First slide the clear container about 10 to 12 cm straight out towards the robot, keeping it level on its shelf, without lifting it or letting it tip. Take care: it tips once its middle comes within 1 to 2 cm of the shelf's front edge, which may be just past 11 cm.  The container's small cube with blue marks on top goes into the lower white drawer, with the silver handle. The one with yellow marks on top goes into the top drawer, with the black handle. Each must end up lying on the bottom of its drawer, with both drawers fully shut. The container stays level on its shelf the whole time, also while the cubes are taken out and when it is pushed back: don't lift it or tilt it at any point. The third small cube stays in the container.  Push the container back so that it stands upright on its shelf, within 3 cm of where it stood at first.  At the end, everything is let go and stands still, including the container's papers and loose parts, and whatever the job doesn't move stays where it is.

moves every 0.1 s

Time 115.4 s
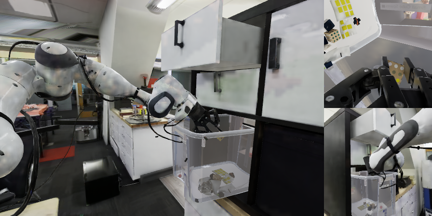C508 R561553416574568503568426502028e405491388

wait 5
R497492501504501498490
R495485501508503495490
R493476502509502492490
R491472503509501491490
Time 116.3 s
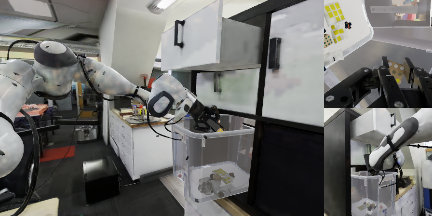C508 R563547417578562506563422497028e404490388

R479471501500495493490
R469471499492489495490
R457476494489487498490
R450481490489487501490
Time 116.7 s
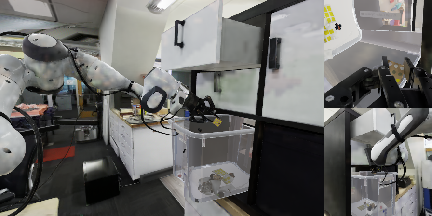C508 R557537418582556510556417505028e398484385

R451490488491489504490
R450496485495491505490
R448500482499494506490
R447502481501495507490
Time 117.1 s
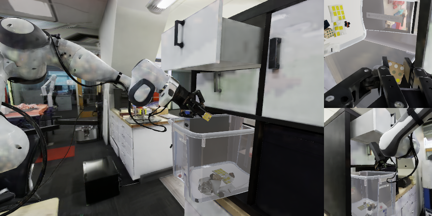C508 R544531415580558514557419511028e387476377

R445503481504497507490
R444505481507499507490
R444506481509500508490
R457509485507500506490
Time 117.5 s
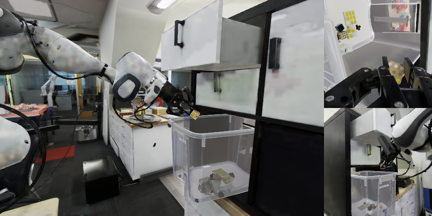C508 R530529411577561519561421505028e376469367

R461503483508500506490
R463497479508500506490
R460490475510500506490
R468494481507499505490
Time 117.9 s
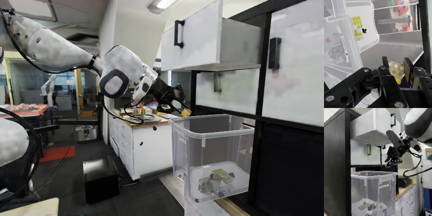C508 R521525405575561525564423497028e368466358

R469483475507498504490
R470471467508497503490
R471456460509497502490
R472446459509496501490
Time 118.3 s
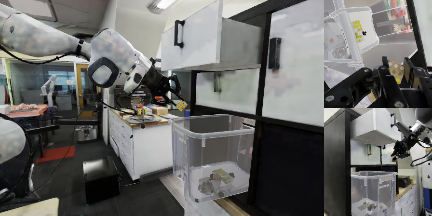C508 R516515396573560532566425490028e360465349

R474441464508497501490
R476438469507497502490
R479436477505499502490
R484432484503499503490
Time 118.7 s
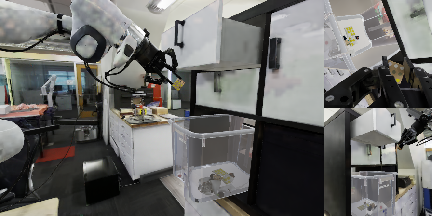C508 R511494387572557540566427485028e351469346

R490430489502501504490
R495430491502503505490
R499430492502504505490
R501430492502505506490
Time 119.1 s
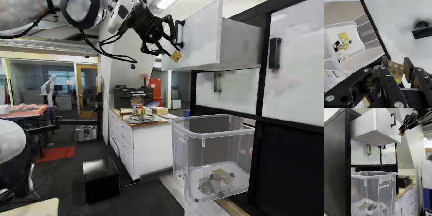C508 R510471385572556541567428482028e350470349

R501430492502505506490
R503430493502504507490
R507430494502504507490
R511429496502504508490
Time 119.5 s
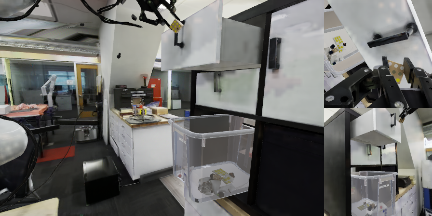C508 R509449384572557540568430477028e357468351

R524434502502505510490
R535438508503505511490
R545456515502505512490
R550472519502505512490
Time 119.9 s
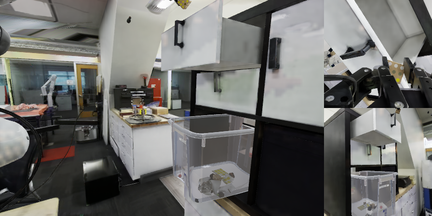C508 R517432387570562537571436473028e373461350

R551483520502504511490
R536488514502503509490
R533491515502502508490
R532495516502503508490
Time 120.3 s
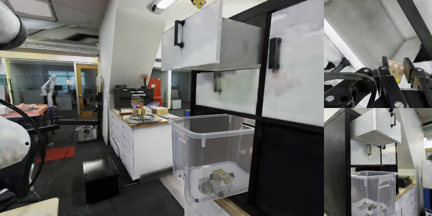C508 R530430392566566535575441470028e391457346

R533502519501503508490
R526497514502502507490
R514493507503501505490
R508491504503501504490
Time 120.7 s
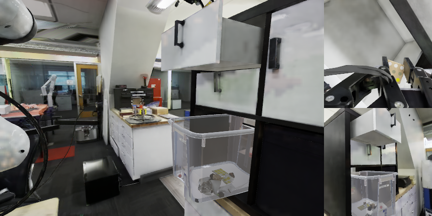C508 R539431397564569534577445468028e406456340

R508498503502501504490
R514509509500502505490
R514514507498503505490
R519521512497504505490
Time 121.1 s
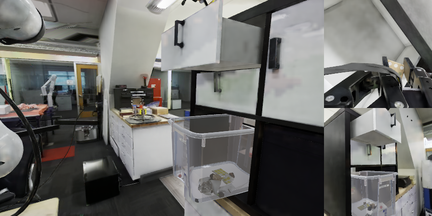C508 R543431398561570538579449467028e412458340

R518521513496503504490
R519525513495503503490
R518525512495502503490
R515524510495502503490
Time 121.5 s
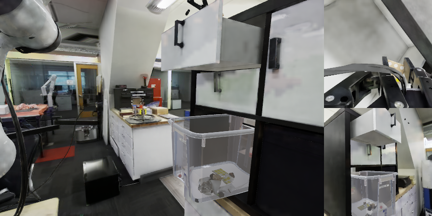C508 R548436402560572536580450466028e417461346

R513521508496501503490
R511519507496501502490
R509516506497501502490
R507515506497501502490
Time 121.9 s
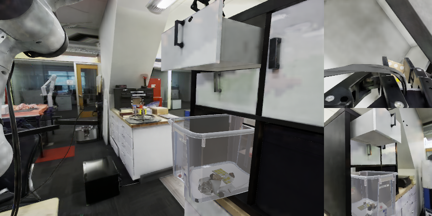C508 R551440403559573534580451467028e419462348

R507513506498500502490
R507513505498500502490
R507514505497500502490
R506512504497501502490
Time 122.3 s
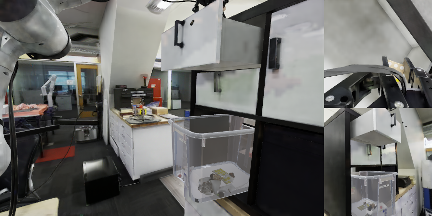C508 R552442404559574534581451467028e421463349

R504510504
R503508503
R501507503
R501507503
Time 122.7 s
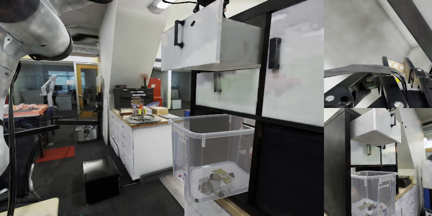C508 R553443404559574533581451467028e422464350

R501507502
R502506502
R502504501
R501502501
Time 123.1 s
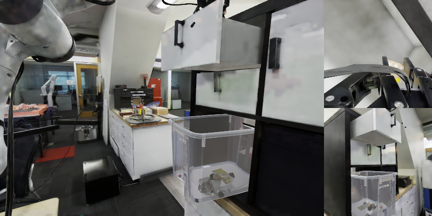C508 R553445405558575532581451468028e423465351

hold
hold
R499499500
hold
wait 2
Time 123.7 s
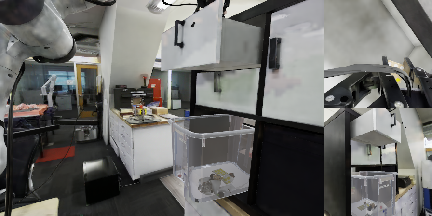C508 R553445405558575532581451468028e423465351

R502514502500500503490
R506529504498500505490
R509538505497500506490
R509545504496500508490
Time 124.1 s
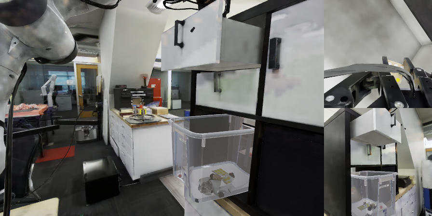C508 R554451406554578530583455468028e424466352

R507545503495499509490
R504540502495499508490
R503529500496499506490
R500522500497499505490
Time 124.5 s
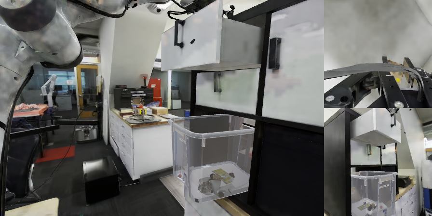C508 R555462406548584527586460469028e426468354

R499518500497498505490
R498516500497498504490
R499510500497498502490
R500508501497498502490
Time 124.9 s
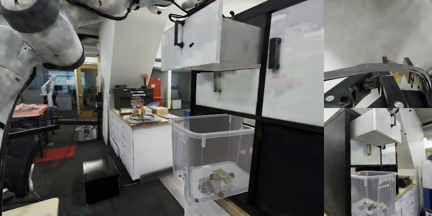C508 R555468406543587525589465470028e428469355

R499508501497498502490
R500509500497498502490
R500509500497498502490
R500509501497498502490
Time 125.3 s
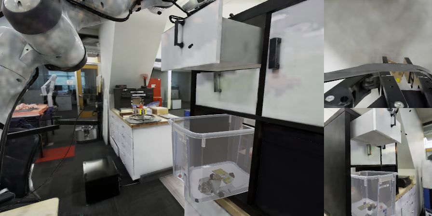C508 R554471406540589523590467471028e429470355

R500506501497498501490
R501504501
R500503501
R500503501
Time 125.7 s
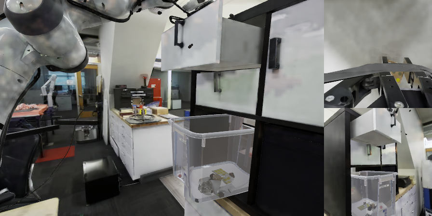C508 R554471406539589523590468471028e430470355

R501503501
R501503501
R501503501
R501503500
R501503500
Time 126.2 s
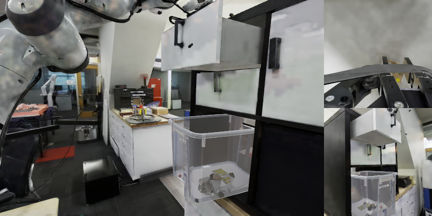C508 R554471406539589522590467473028e430471355

R501503500
R501503500
R501503500
R501503500500501501515
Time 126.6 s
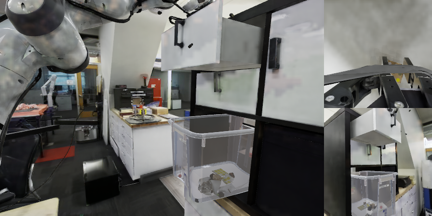C508 R554471406539589522590467473027e430471355

R501503500500501501515
R501503500500501501515
R501500500501501500508
R499495501
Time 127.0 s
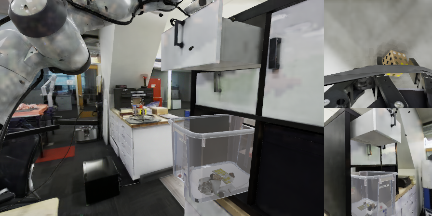C508 R555474406538590521591468473042e431472356

R498492501
R498492500
R498494499
R499496499
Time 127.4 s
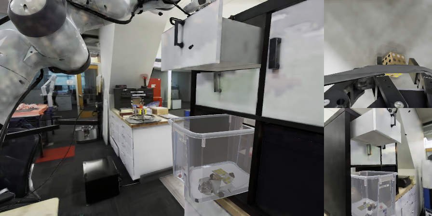C508 R554472406539590522591468473042e431472356

R499498499
hold
R502478501504500493500
R504455503507500486500
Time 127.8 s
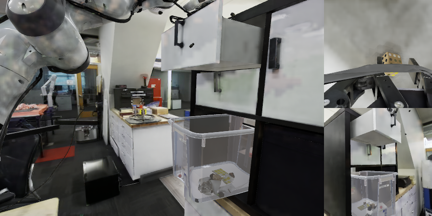C508 R555470406540589523590466472042e431471355

R500436501509498482500
R494428498508496481500
R487430491505494481500
R482434485502492481500
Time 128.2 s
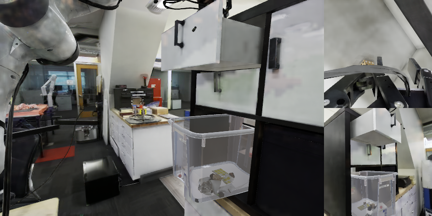C508 R554444406559574532580449469042e423465351

R474455481499492486500
R478481484498493492500
R477494486498494495500
R485509489498494497500
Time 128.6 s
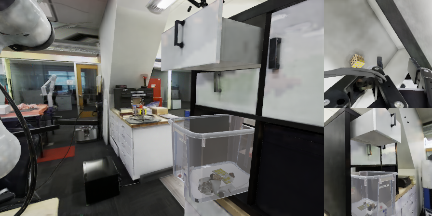C508 R547431400567566534575439472042e412459344

R488518494497494499500
R488518495498494500500e477491484
R490513495499495499500
R494507497498497497500
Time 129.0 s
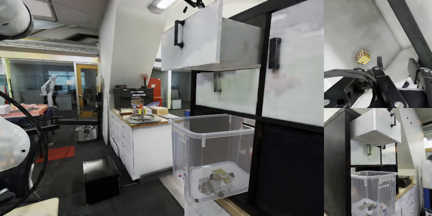C508 R542433398564566538576440475042e405456338

R484503490496497495500
R474504484494497494500
R465505476493498493500
R469505479493500494500
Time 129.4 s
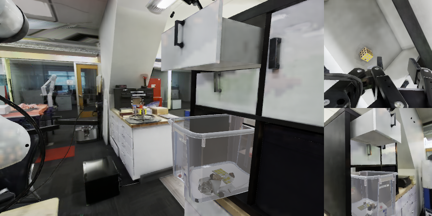C508 R537432394565564541575437479042e396455341

R466508476493500494500
R462512474493499495500
R458514470493498495500
R466514475494498496500
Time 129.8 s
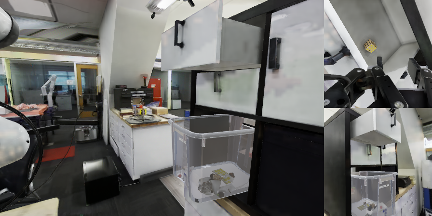C508 R527431388568562540572433482042e384457345

R465521476494497496500
R465530477494496496500
R462536475493496495500e445521517
R470545479494496494500e448523518
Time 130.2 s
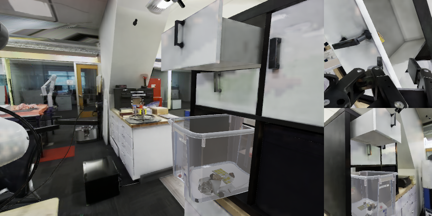C508 R519436383568560541570430487042e372460347

R478553484494497494500
R485559488494498494500
R490548490495499495500
R494547492495499495500
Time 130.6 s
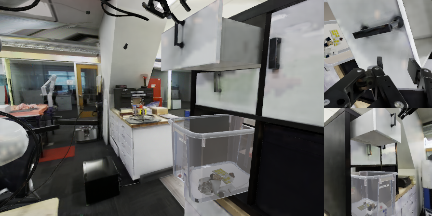C508 R515447381569559541568427490042e363464351

R496548494496498494500
R498548496496498495500
R506546501496498496500
R512540505496499497500
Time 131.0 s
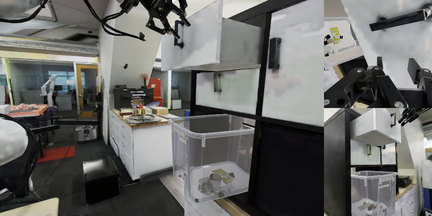C508 R516459380571557542565425492042e359467351

R514528507496499497500
R513518506496499498500
R512511505497499498500
R512507504497499498500
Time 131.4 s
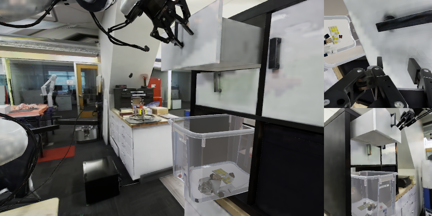C508 R519464382572557541565424492042e360466351

R514505506497499498500
R516504507497498498500
R520503509497498498500
R524502512497498499500e522494508
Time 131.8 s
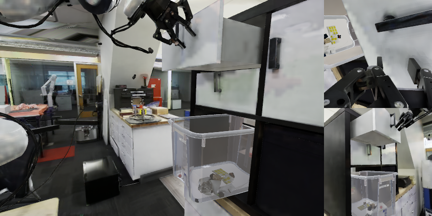C508 R521465383572556541564424492042e361466351

R532502516497498499500e530492508
R538502519497498499500
R544502523498498499500
R548502525
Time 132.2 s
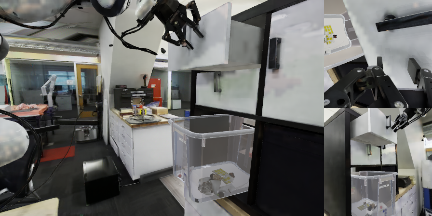C508 R528465387572557539564423493042e367464354

R551502527
R552502528
R552502528
R551501527
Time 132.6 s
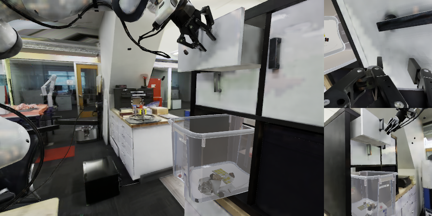C508 R542465394573556539563423493042e382461354

R551500527
R549499527
R536498520e543496490
R532496518e539498491
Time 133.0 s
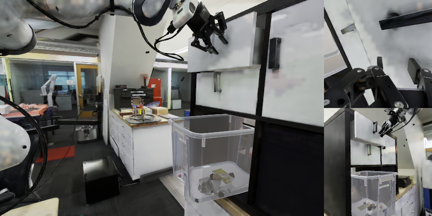C508 R554466401572557540564424493042e395459352

R528495516
R526495515
R521495513
R518495511
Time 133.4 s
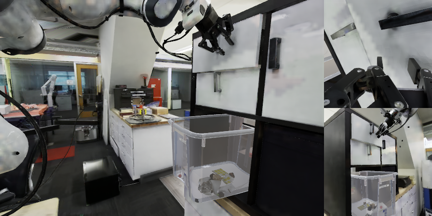C508 R560466404571557541565424493042e403459351

R515496509
R513496508498500498500
R512496507497500498500
R510496506497500498500
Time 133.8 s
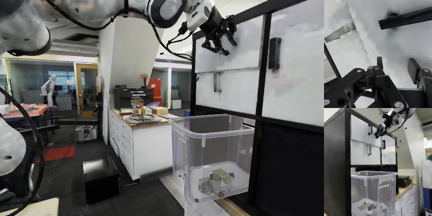C508 R564466406571557542565424493042e407460352

R510496506497500498500
R510496507497500498500
R510496507497500499500
R508497506497501499500
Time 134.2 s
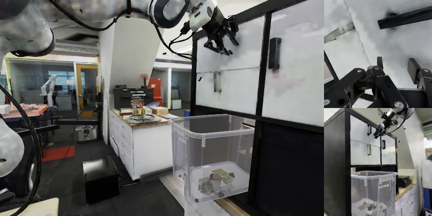C508 R566466407571556542565424493042e410461352

R506497505497501499500
R504498505497501498500
R504499504497501498500
R504499504497501499500
R504499504497501499500
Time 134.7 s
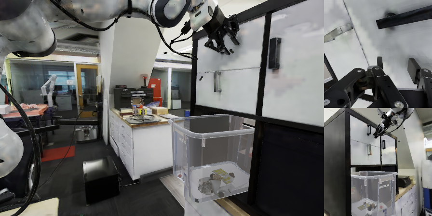C508 R567465407571557542565424493042e410461352

R503499504497501499500
R503499504497501498500
R503499504497501498500
R503499504497501498500
R490505500496500500500
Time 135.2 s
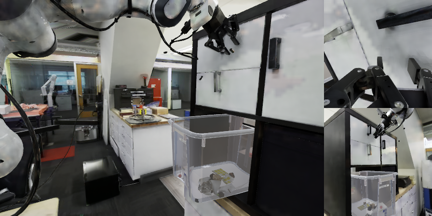C508 R567465407571557542565424493042e409461352

R477511495494500501500
R465518490493499502500
R460530488492499504500
R461541487493498506500
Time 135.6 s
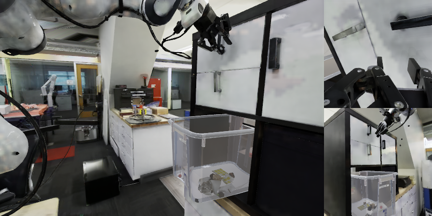C508 R559465406571559540565424496042e403460352

R464548486492498506500
R466553485491498506500
R467554485490498505500
R466553487490498505500
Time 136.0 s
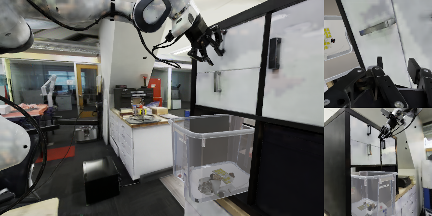C508 R550476403566564538569428500042e395458350

R466553487490498505500
R465553487491498505500
R465552486491498505500
R464552486491497505500
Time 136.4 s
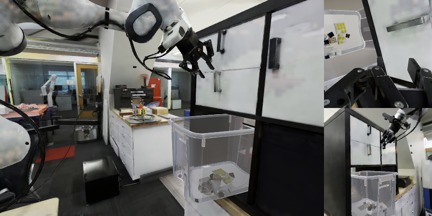C508 R541490402563570535573432506042e386460353

R463552486491497505500
R463552486491497505500
R461552487491497505500
R460551488491497505500
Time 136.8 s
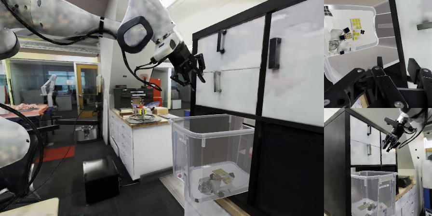C508 R533502400559574532576436510042e379462355

R460550488491497506500
R458549490491497506483e466515512
R457547491491497505483e466516511
R457546491491497505486
